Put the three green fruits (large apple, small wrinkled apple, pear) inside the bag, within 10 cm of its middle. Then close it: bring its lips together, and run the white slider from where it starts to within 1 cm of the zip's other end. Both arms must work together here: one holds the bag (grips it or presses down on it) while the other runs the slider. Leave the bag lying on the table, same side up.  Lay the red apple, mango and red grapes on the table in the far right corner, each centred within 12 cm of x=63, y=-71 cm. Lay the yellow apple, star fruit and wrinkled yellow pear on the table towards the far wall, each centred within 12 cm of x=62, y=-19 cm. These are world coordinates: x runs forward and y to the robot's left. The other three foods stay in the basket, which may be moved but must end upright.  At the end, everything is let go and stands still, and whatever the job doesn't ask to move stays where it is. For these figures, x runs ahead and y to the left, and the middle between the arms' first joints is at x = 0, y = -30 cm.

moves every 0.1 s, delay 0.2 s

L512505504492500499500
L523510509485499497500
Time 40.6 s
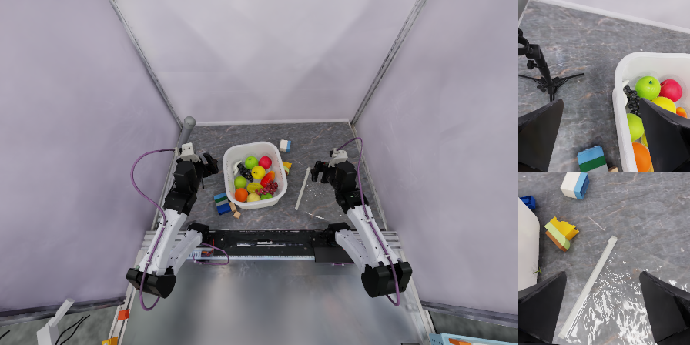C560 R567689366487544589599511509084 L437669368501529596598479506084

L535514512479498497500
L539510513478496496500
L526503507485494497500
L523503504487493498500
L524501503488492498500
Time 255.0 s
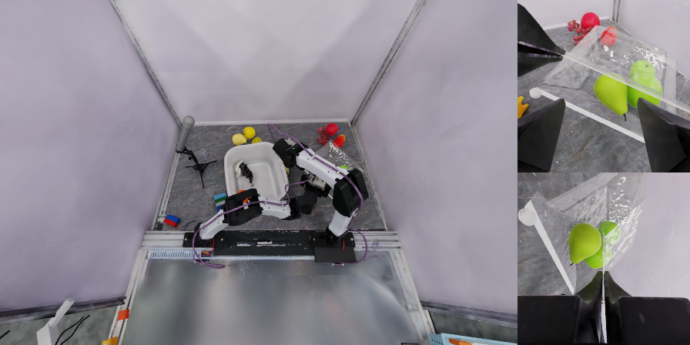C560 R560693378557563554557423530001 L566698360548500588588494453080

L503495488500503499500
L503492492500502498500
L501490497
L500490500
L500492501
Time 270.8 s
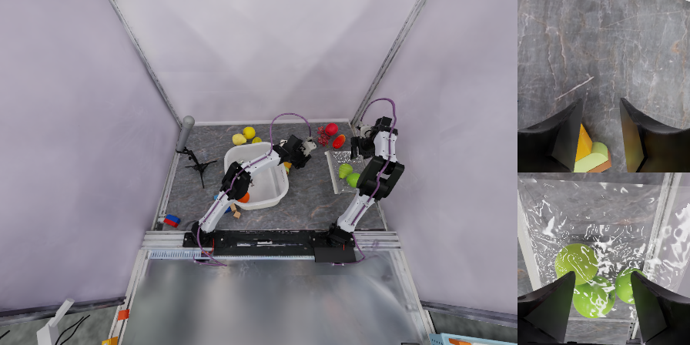C560 R624710394499593536600500504064 L555719394569567527537500407040

R508522497498504500500
R508522497498503500500
R507524496497503500500
R507525495497503501500
R507524494497503501500
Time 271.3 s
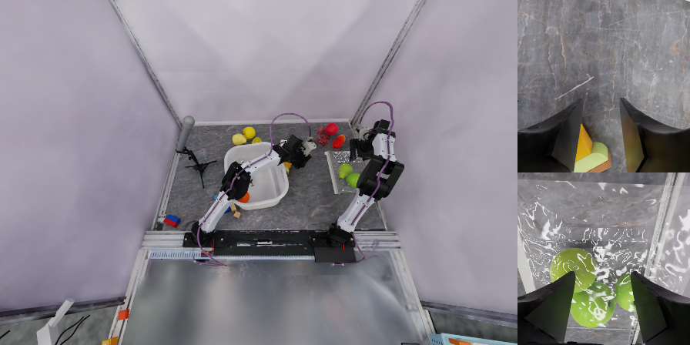C560 R625714394499593536600499504064 L555719394569567527537500407040

R506524494496503501500
R506524493496503501500
R506523493496503501500
R506523493496503501500
R506523493496503501500
R506523493496503501500
R506523493496503501500
R506524493496503501500
R506524493496503501500
R506524493496503501500
R501526492496502501500
R496529491496501501500
R489529489496498501500
R483529486495495501500
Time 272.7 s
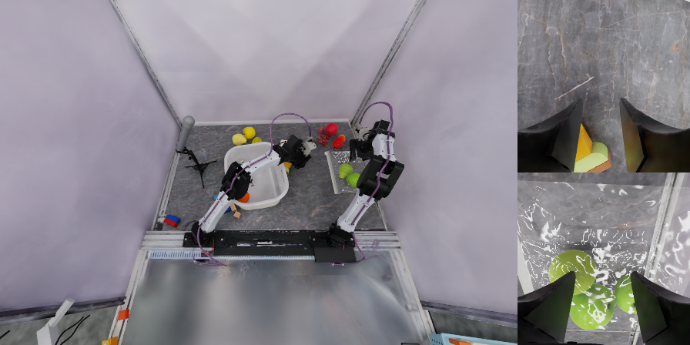C560 R625714395500593537600499503064 L555719394569567527537499407040

R476529484494493502500
R469529482492490502500
R462530480490488503500
R458532477489487505500
R457532475488487505500
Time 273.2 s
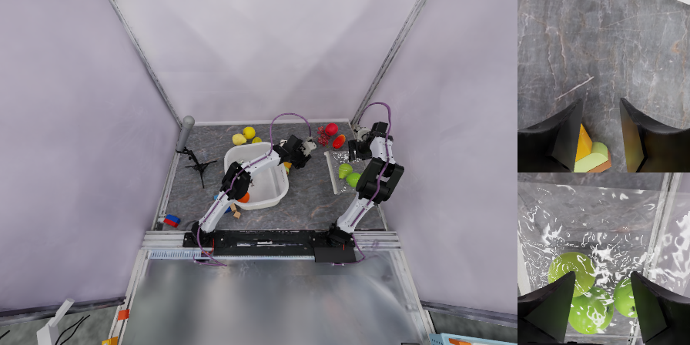C560 R623713395503590543600494507064 L555719394569567527537499407040

R459532472488488506500
R467532472487491506500
R469531471487492507500
R472526474488493507500
R468526473488492507500
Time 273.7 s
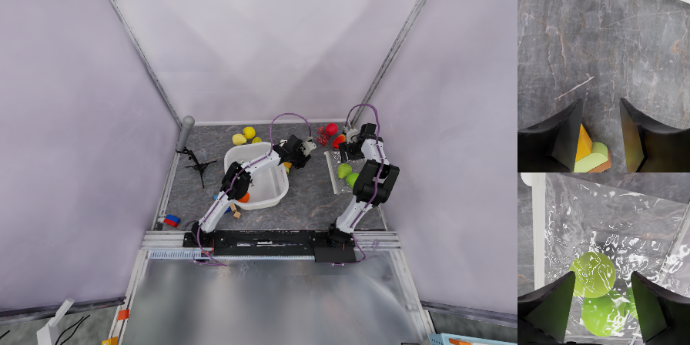C560 R614715394500590543598490520064 L555719394569567527537499407040

R469526473488493508500
R469526473488494509500
R472526473488495509500
R472525473488495509500
R470525472488494509500
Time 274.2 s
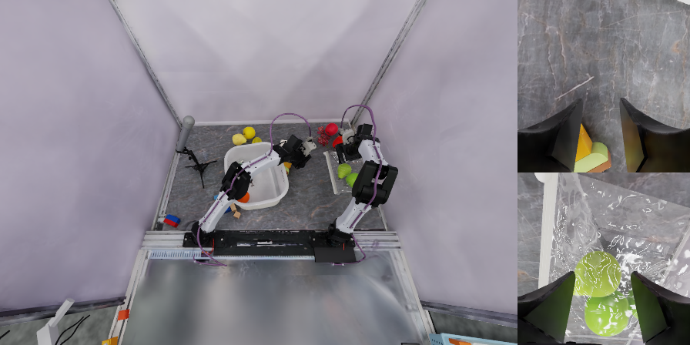C560 R610715394499590543596488526064 L555719394569567527537499407040

R468525472488494509500
R470525472488495509500
R474525473488496509500
R478525474488498509500
R480525474488498509500
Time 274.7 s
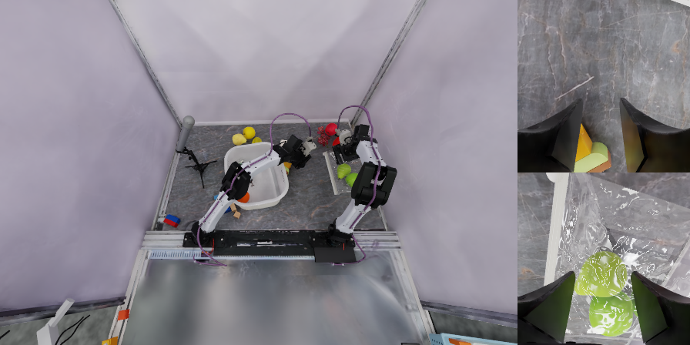C560 R607715393498590543595488530064 L555719394569567527537499407040

R480525474488498509500
R480525474488498509500
R480525474488498509500
R480525474488498509500
R480525474488498509500
R480525474488498509500
R480525474488498509500
R487511480491499507460
R494496486494499504460
R501486489496500502460
R511477495499502499473
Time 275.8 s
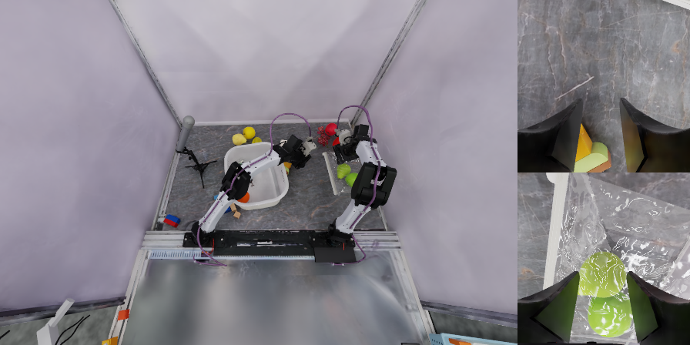C560 R606715393498590543594488531041 L555719394569567527537499407040

R527479499500506494478
R540486498500509491492
R538496494498508491500
R544504490496510490500
R547507492495510489500
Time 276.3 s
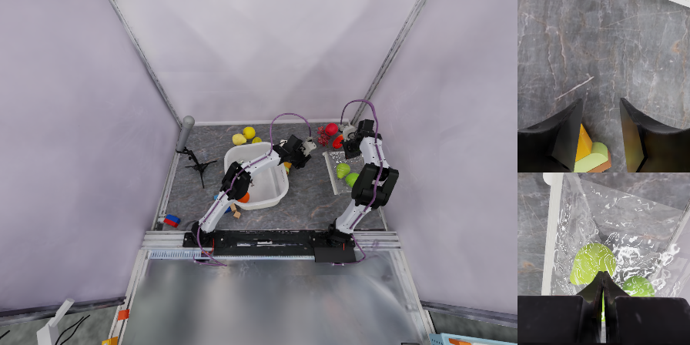C560 R611707393501590544595485527000 L555719394569567527537499407040

R541507494496509490500
R547508495496510489500
R550509495496511487500
R544507498497509488500
R549507499497510487500
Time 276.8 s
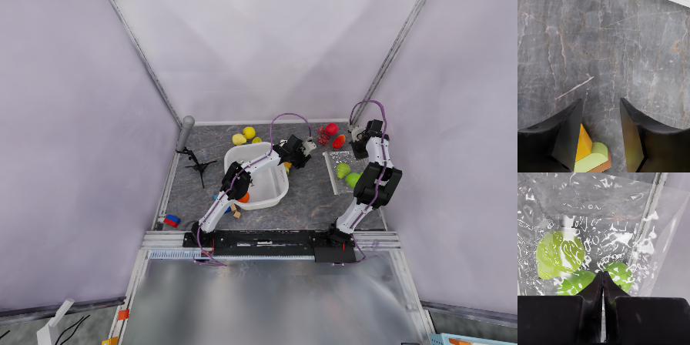C560 R623707391515591540596477518000 L555719394569567527537499407040

R552506498497511486500
R545504499498510488500
R542508498498509489500
R536510498498507491500
R531516500499505492500
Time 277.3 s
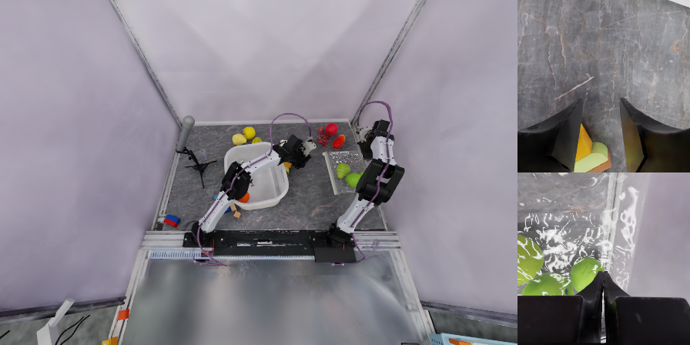C560 R637709390529589535594466509000 L555719394569567527537499407040

R528521500499504494500
R524525500499503495500
R520529498499502496500
R517532496498502497500
R514532495497502498500
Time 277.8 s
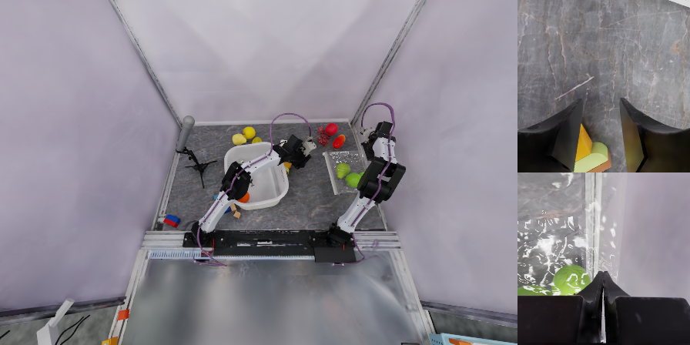C560 R644712392535587535592461505000 L555719394569567527537499407040

R507525496498502498500
R497520495498502499500
R488519493497502499500
R482517492496502501500
R474516491496502502500
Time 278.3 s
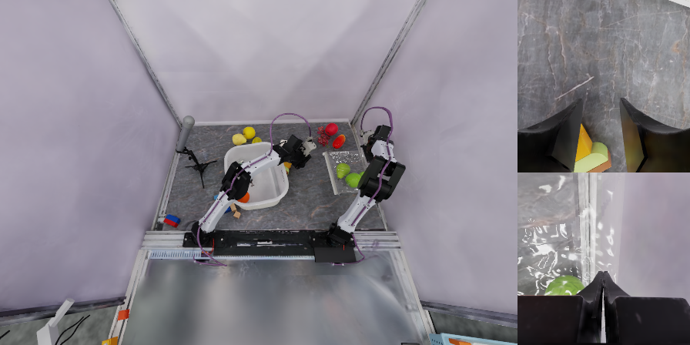C560 R647717392539585535590458504000 L555719394569567527537499407040

R468516491497501504500
R465516491497501505500
R465517490497502506500
R466517490496502506500
R466518488496502506500
